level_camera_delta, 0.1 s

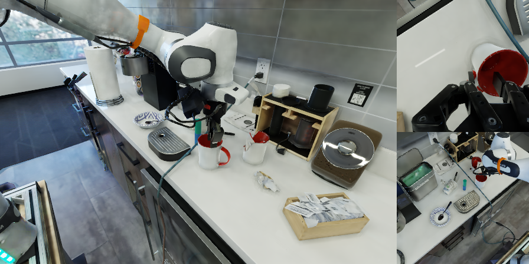R 49 374 533, -1 100 6, -18 -6 98, 35. Camera 511, 0 54 84, 100 -1 0

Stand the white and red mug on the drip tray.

R502523500500500500501
